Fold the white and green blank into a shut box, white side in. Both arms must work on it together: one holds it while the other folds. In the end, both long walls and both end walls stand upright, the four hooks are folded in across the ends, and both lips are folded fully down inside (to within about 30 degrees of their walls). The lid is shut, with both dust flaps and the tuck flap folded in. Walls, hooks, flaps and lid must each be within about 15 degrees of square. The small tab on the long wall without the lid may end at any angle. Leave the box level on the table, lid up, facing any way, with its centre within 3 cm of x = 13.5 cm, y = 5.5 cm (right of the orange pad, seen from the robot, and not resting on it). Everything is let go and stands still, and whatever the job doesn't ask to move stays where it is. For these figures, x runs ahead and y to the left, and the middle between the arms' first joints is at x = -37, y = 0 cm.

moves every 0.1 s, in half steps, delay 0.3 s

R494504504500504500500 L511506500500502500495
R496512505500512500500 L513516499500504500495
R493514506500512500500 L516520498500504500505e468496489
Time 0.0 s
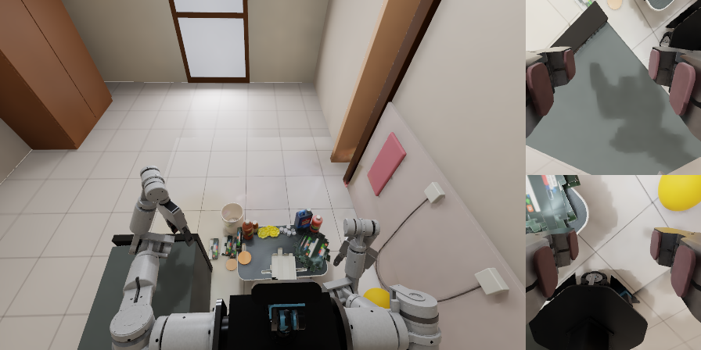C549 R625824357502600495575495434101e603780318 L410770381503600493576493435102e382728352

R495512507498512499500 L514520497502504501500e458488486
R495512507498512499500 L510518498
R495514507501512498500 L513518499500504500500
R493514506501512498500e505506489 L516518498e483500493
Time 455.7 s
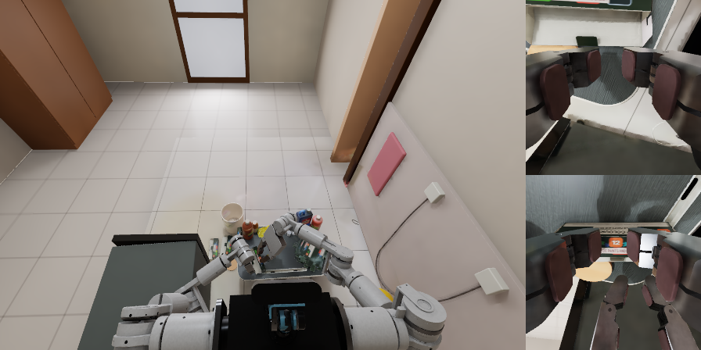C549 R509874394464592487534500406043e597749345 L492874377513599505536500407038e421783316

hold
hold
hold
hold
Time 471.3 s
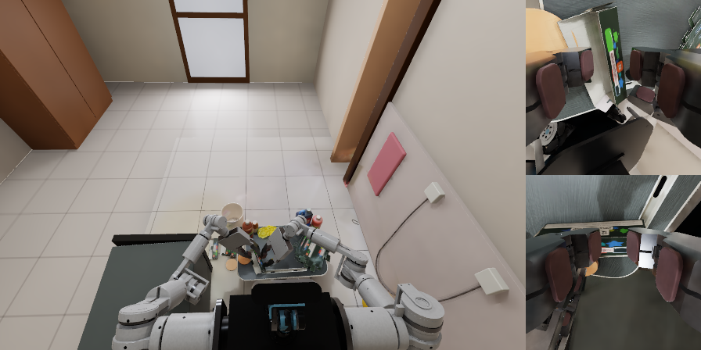C549 R513872386457589484531498405042e615757344 L499868399555583493583446512056e414774328

L501502503497496497500
L503502503497494497500
L502502505499494497500
L501504503499496497500
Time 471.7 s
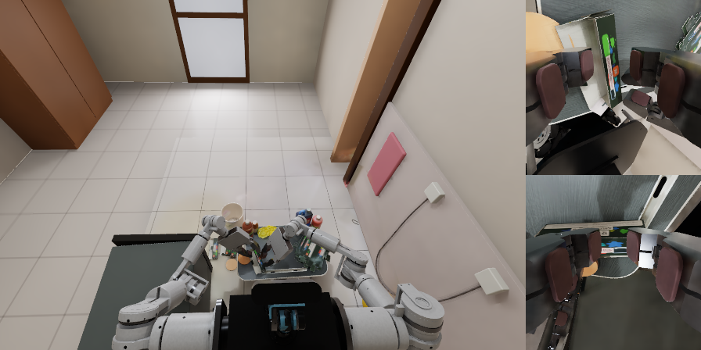C549 R514872386457589484531498405042e615757344 L499869399558582493581444517056e414774327

L501502503497496497500e489500500
Le488500502
hold
hold
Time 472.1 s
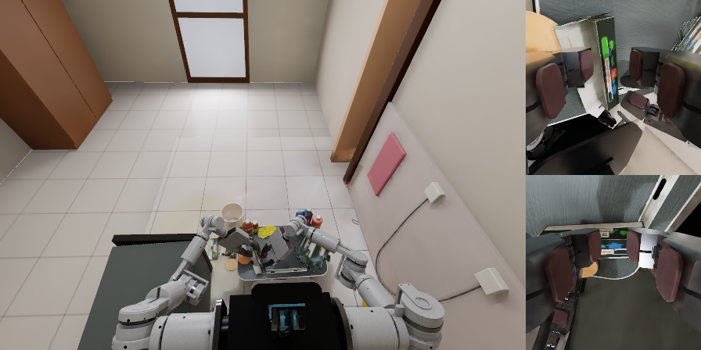C549 R514872387458589485531498405043e615757344 L499870400559580494579443520056e414775327

hold
L500502500
R500502500 L502504501
L502504501
R498500499 L501504503
R498502499 L501504503
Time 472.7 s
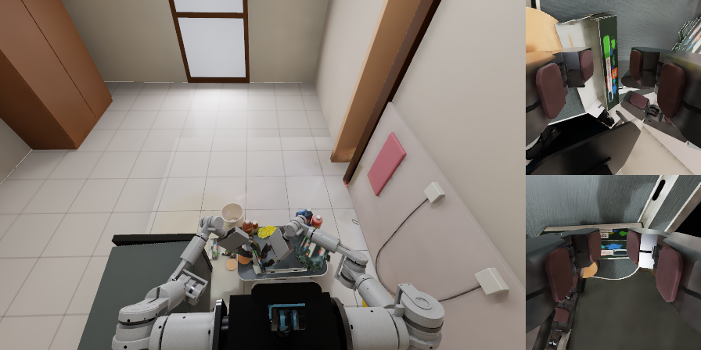C549 R514872386458589484531498405043e615757344 L499871400560580494579442522056e413774327

hold
L502504501
L504504502
L504504502
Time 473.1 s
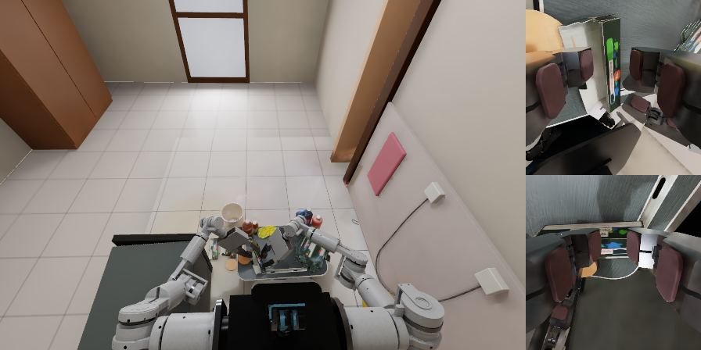C549 R514872386458589484531498405043e614757344 L499871400560580494579443522056e413774327

L501504503
R500502500 L501504503
hold
L502502501
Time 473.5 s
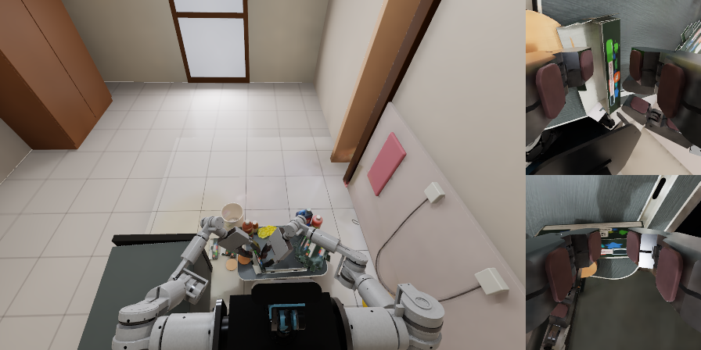C549 R514872386458589484531498405043e614757344 L499872401560580494579443522056e413774328

R498502499 L502504501
L504504502
L502504501
L501504503e490498502
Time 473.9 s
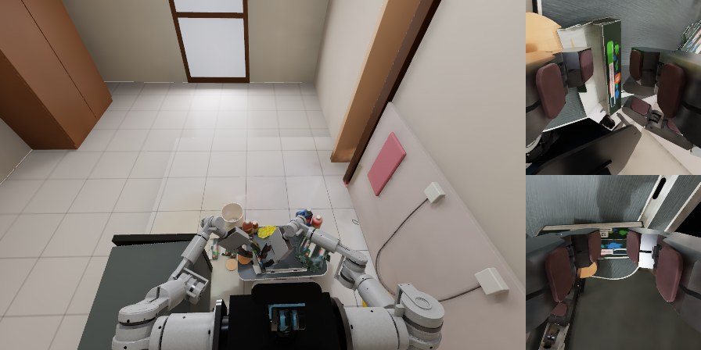C549 R514873386458589484531498405043e614757344 L499873401560580494579443522056e414773328

L502504501e490498502
L500504500
R500502500 L501504503
L501504503
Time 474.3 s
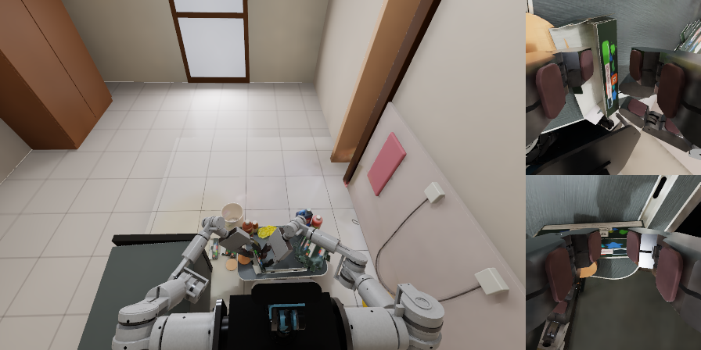C549 R513873386458589484531498405043e614757344 L501873401560580494579442521056e414773329

R498502499 L501504503
L502504501
hold
hold
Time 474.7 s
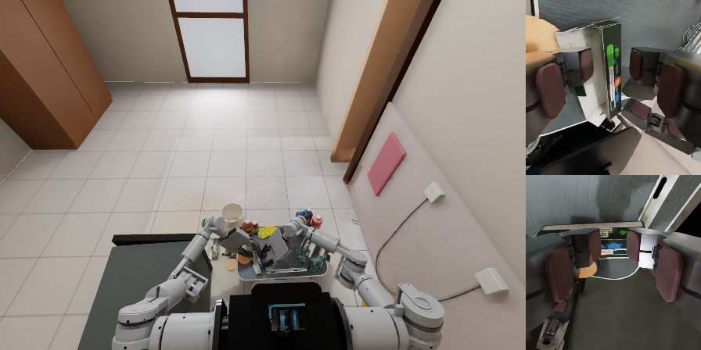C549 R513873386457589484531498405043e614757344 L500875402560580494579443522056e413772330

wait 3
L502502501
L504504502
L504504502
R500502500 L504502502
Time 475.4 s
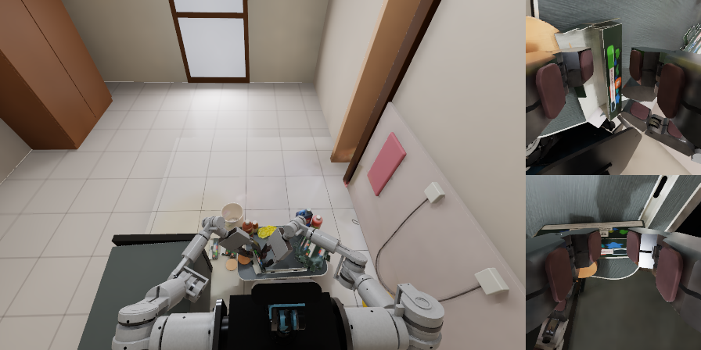C549 R513873386457589484531498405043e614757344 L500875402560580494579443522056e414772330

L502502501
R498502499 L502504501
L504504500
L504504500
